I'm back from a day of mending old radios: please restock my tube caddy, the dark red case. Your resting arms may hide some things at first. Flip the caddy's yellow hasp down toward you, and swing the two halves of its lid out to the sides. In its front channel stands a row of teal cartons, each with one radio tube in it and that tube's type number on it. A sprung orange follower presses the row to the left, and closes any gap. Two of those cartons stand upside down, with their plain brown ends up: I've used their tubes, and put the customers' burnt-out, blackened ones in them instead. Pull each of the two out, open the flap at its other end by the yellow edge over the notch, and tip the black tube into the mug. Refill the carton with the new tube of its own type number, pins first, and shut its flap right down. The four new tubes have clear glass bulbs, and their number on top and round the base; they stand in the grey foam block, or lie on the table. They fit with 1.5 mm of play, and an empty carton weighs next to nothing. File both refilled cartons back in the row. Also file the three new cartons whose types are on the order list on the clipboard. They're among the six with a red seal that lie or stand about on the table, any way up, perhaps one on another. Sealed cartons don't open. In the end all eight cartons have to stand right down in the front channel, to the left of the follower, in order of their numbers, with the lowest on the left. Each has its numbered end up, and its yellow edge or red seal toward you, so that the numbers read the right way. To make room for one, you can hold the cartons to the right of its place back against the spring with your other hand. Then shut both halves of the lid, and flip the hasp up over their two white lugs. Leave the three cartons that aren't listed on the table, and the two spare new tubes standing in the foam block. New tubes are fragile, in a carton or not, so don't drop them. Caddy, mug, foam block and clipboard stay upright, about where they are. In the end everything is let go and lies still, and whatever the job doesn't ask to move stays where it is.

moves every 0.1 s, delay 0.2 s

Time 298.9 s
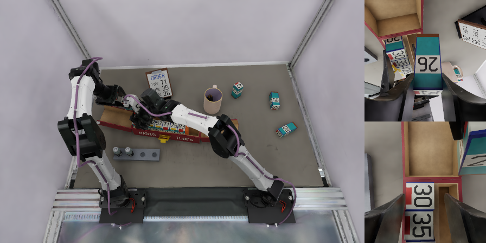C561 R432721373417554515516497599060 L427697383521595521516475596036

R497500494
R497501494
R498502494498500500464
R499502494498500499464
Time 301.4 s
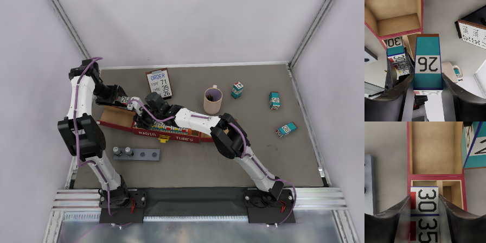C561 R434720371414548517517495598036 L427697383521595521516475596036

R514503499497499495490
R510503499498500496490
R507503499499500497490
R504502500
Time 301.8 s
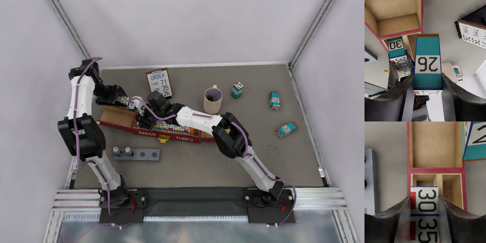C561 R437720371415551515516497599036 L427697383521595521516475596036

R502502500
R501502500
hold
hold
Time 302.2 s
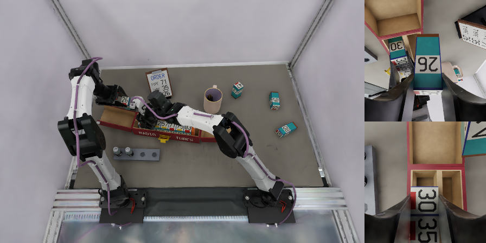C561 R438720370416552515516498599036 L427697383521595521516475596036

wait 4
R504501499 L512500492
R508501498 L523499483500499500490
R512502498 L533497476
R514501498 L538488474
R509501499 L526483486505497501490
R504501499 L513486495504496501490
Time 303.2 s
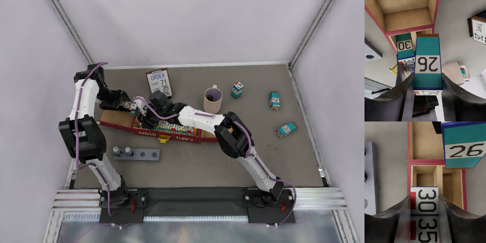C561 R440720370416553515516497599036 L433700378522596517517479596036

L502492501503495501490
L499497502501496501490
L500497502502497501490
L500497501501497501490
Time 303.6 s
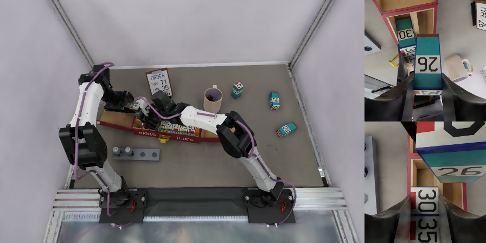C561 R442720370417553515516497599036 L438697375522596519518477596036

L500497501501497501490
L500497500
L501497499
L501497499
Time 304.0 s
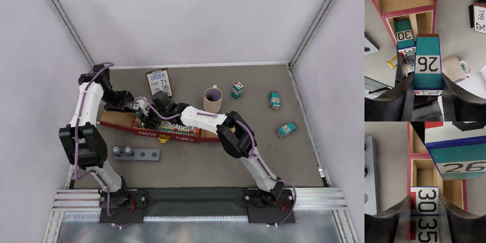C561 R442720370416553515516497599036 L438697376521596520515477596036

L501497499
hold
hold
hold
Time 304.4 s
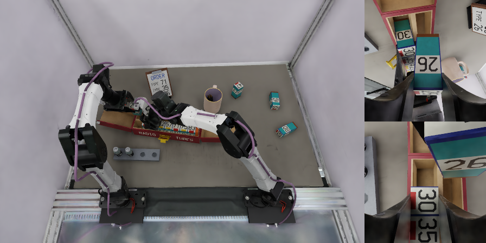C561 R442720370416553515516497599036 L437696375520596521514476596036

hold
R500500500 L500502496
R500499500 L500504492501501499490
L499505488
L498505487
L499501493
L499500498
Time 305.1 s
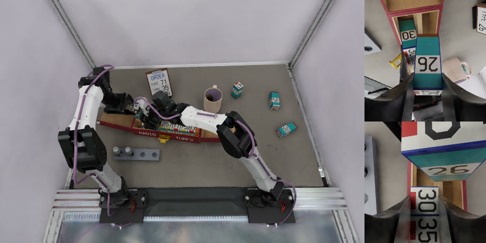C561 R442720370416553515516497599036 L438698372520596520514477596036

hold
hold
hold
hold
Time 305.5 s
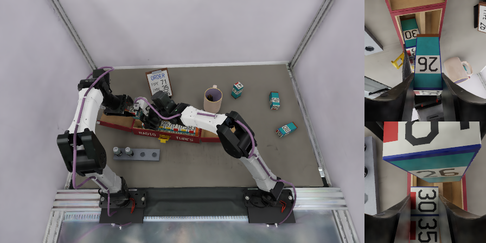C561 R442720370416553515516497599036 L438697371520596521514476596036

L500508496
L500515493
L499521491
L498520493
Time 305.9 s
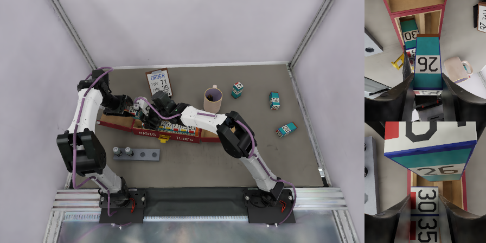C561 R442720370416553515516497599036 L437699371521595521514475596036

L498519495
L498519496503501501490
L499512499503501501490
L499504502503501501490
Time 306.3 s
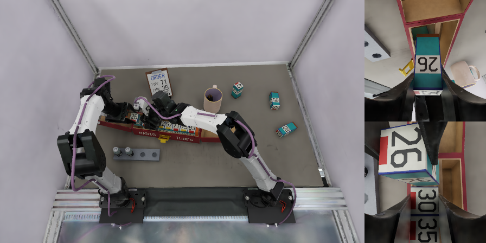C561 R442720370416553515516498599036 L437707367521596519514478596036

L499499504
L499498503
L499498502
L499498502
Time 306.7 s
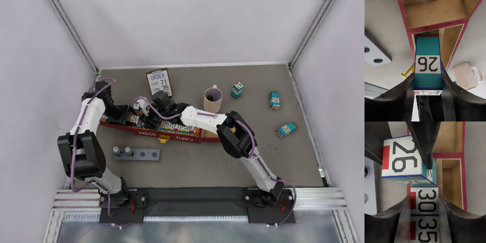C561 R442720370416553515516498599036 L437709366521596520516476596036

L498499495
L497500488
L496502480
L496503477
L498508483493500501490
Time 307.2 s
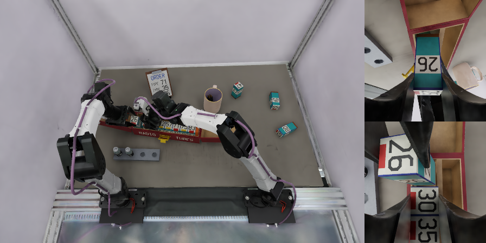C561 R442720370416553515516498599036 L436709365521595523515474595036

L500514487486500501490
L501517493481500502490
L502517497477500503490
L502515498476500503490
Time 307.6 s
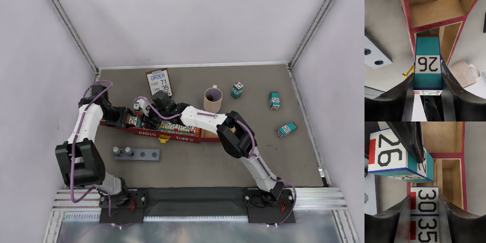C561 R442720370416553515516498599036 L436708364521594526515470594036

L503512499476500504490
L504512500479499504490
L504515501481499504490
L504520502485499503490
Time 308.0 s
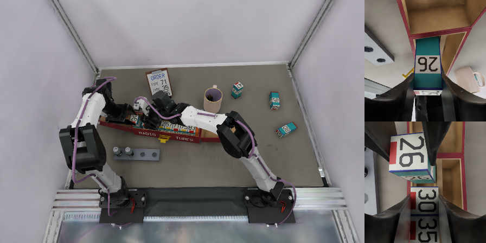C561 R442720370416553515516498599036 L436711368520597511516486598036

L503523504488498503490
L502525503492498503490
L502525503495498503490
L501518502496498502490
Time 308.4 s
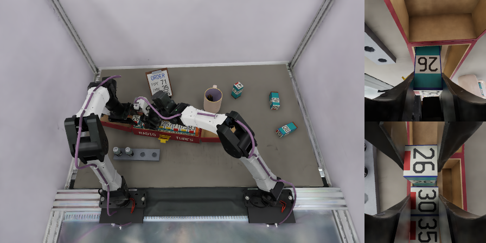C561 R442720370416553515516498599036 L437716369519598500517497598036

L501516500496498502490
L501513500496498502490
L501512500496498502490
L501511500496498502490
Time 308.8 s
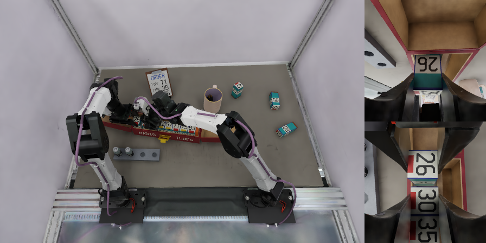C561 R442720370416553515516498599036 L437718369518598499517498599036

L501511500496498502490
L501510500496498501490
L501506499
L500502499
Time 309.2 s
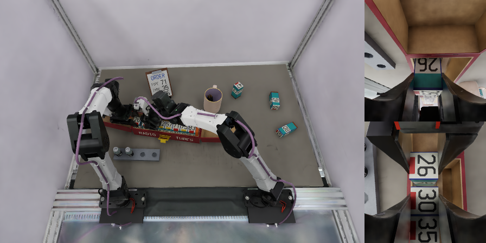C561 R442720370416553515516498599036 L437720370517598497516500599036

L500499498
L500499498
L501499499
hold
L500497500500500500523
L500496499500501500523
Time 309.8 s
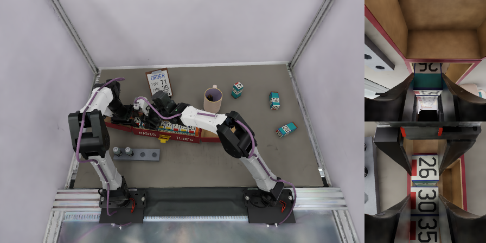C561 R442720370416553515516498599036 L437721370517598496515501599036

R496499501501500500527 L500496499500501500520
R492498502501500500527 L500496499
R491497502501500501523 L496481500
R487493506504500504500 L491467501
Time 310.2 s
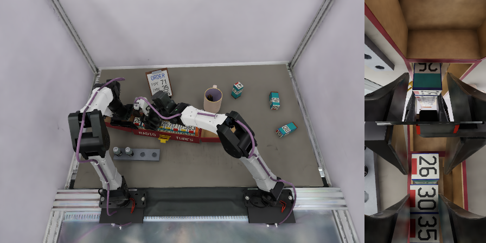C561 R443721369418555514516499599050 L437721370517598496515502599057

R490481506505500505500 L487453502
R494468505505500504500 L485448500
R496452505505500505500 L481462497507506504500
R496436506506500506500 L480478497515512507500
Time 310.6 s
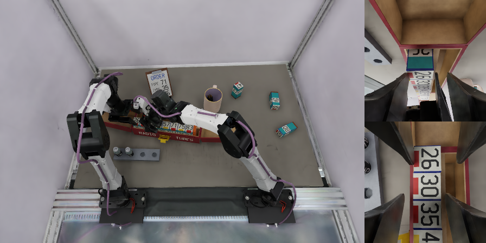C561 R444721368419558512516501599062 L436713373517599499514499599057

R515436504501499504500 L479492498524518511500
R533440502494499501500 L476494504532521514500
R556453499488500499494 L470495509538523517494
R570464497484501498494 L466495514540524520494
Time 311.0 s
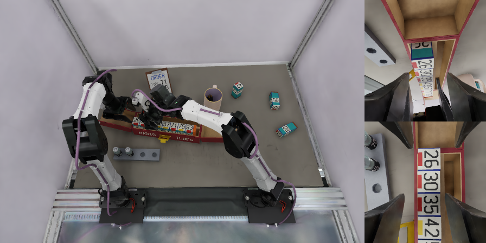C561 R448711367421561510516504599062 L432709371513599508522490597057

R576474492482503499492 L460497509540526522491
R578483486481503499500 L456496505540528524495
R576489484482504502495 L449496494541529524490
R573490485483506504500 L445494487542530523493
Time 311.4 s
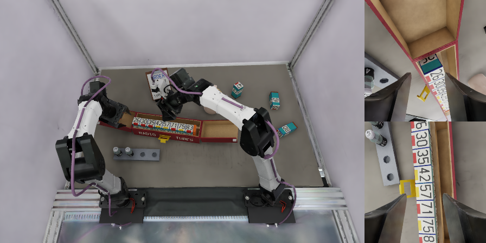C561 R471701369425566505523520595055 L424712368504593536542466584050

R573491487484508506495 L447494488544530522491
R571489490486510508500 L453494492546530522495
R571491492488512511495 L463495503547531524493
R571494492489514512500 L470493511548531526500
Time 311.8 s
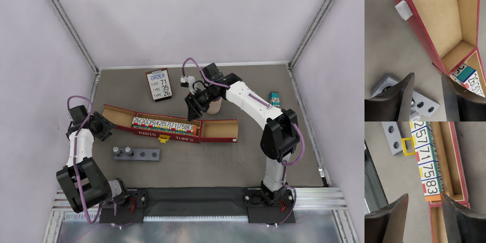C561 R499699366426568500536539585049 L408717358498578563560451563040

R571497493491517515495 L477488519546531529495
R571499494493518517500 L479485523545529531500
R570505496496521519494 L483483523540526530500
R569508498499522521500 L485482522536524530500
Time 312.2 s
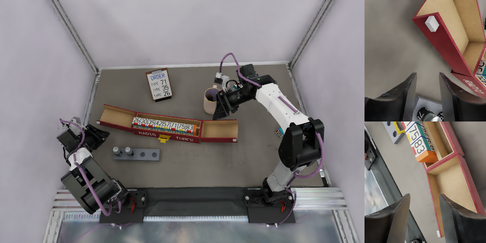C561 R526697364422562507551556566044 L398724355503552585576443532034

R564521500503522525493 L487481519532521529500
R560530505509522528495 L488483517529519527500
R538546509516514529492 L490496513526517525500
R519556513522506527495 L491507511523515524500
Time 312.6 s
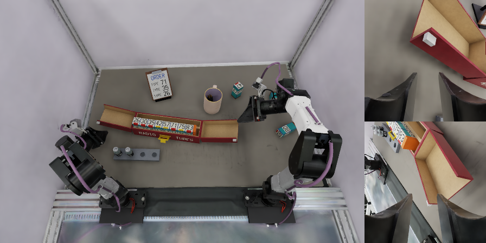C561 R552702362418550527557572539037 L394726360512530595588452504033

R502556517523498520500 L494516507519512520500
R496551516523495513500 L496518505516509518500
R497542516523496506500 L495503504514506517500
R498538513521497502500 L494493503511504515500
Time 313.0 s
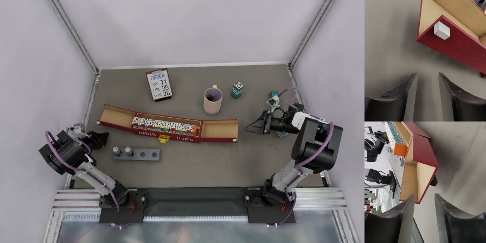C561 R559719361412529539542585532031 L393735363520519596591460490033

R499527509517497501500 L495493501506502510500
R499517507514497500500 L496493500505501509500
R498507505513497500500 L496494500505501508500
R498503505512498500500 L496494500504501508500
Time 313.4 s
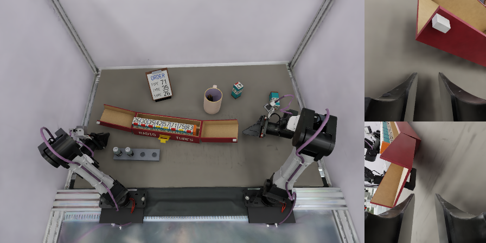C561 R559729364411523540539583540031 L392737364522514597593467484032

R498503504511498501500 L497495499503501506500
R497503503510498501500 L498498498502501504500
R497503501508498501500 L500498499
R497503500505498501500 L501498500
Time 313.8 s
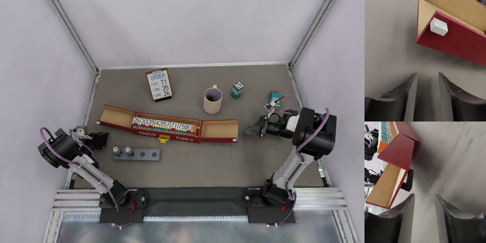C561 R559729365411521541539580545031 L391736364521513597595473483032

R499502500503499500500 L502499500
hold
hold
hold
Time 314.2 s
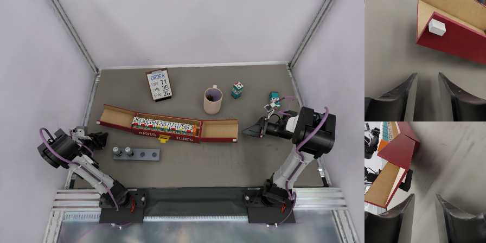C561 R559730365410518541538578549031 L391735364521512597595475482032

hold
hold
R490500500499500500469 L503500507500500499467
R479500501499500500469 L506500515500500499467
R471499503499500500481 L507500521500500499479
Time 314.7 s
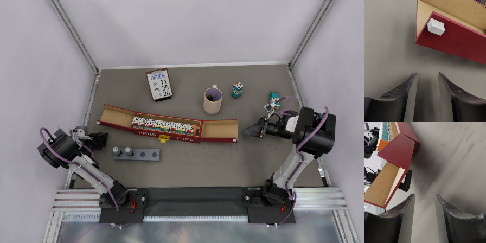C561 R559730365410517541538578550025 L391735364522512597595475482027

R469493511 L507501525
R484490519504503497500 L501500527499497499500
R495490521505505496500 L498499529500496499500
R503491520504506496500 L495500522500495499500
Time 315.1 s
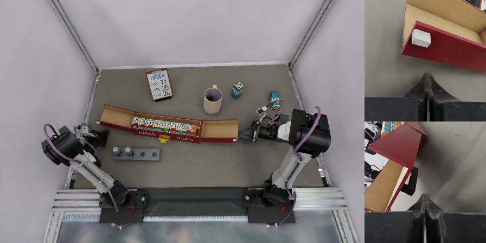C561 R549732361408516536533581548000 L395735368525512596594475478000

R504494516503505496500 L493501515499495498500
R503483512505504496500 L492501508499495498500
R503471510508503496500 L492500507500496499500
R499456508512501495500 L490487507499496498500
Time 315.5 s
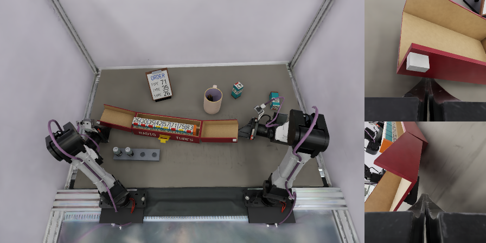C561 R548731364409515538534580550000 L397735372525512596595475479000

R496449505512498496500 L489475507498496497500
R486443504511494496500 L491458507496497496500
R477437505512490496500 L493443507497498496500
R466435508513486496500 L502433506495500495500
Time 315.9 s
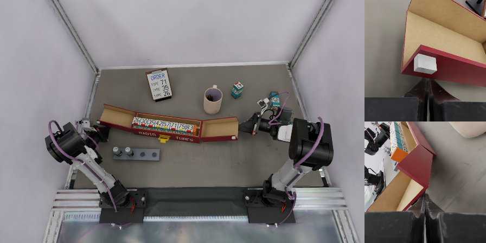C561 R548718365409514540537572559000 L396733373523514596594473481000

R458436508514483496500 L511434503492501492500
R450446509512482496500 L527441498488504489500
R445453510510482495500 L540448496486506488500
R439466511509482495500 L553460493484508488500
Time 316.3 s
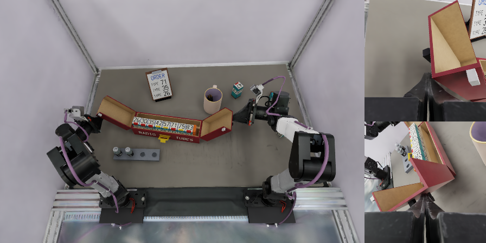C561 R537698367404511527528561574000 L395710375523512596595475480000

R435478513507483494500 L560469490482509488500
R433501515505487492500 L568482488481511489500
R433516516505490490500 L571489487481512491500
R439535516505496487500 L572505485481512493500
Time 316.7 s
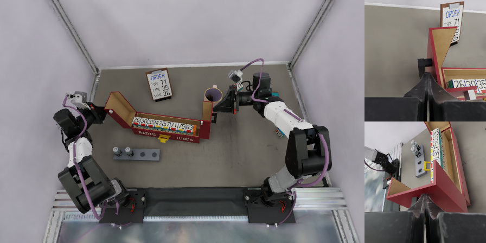C561 R517685368401511505510551585000 L410693375534518592591469473000

R445548518506500485500 L572516484481512495500
R458557519505506481500 L565533483481509498500
R466560518505509479500 L559544484482506501500
R475554517504510479500 L545552486484501504500
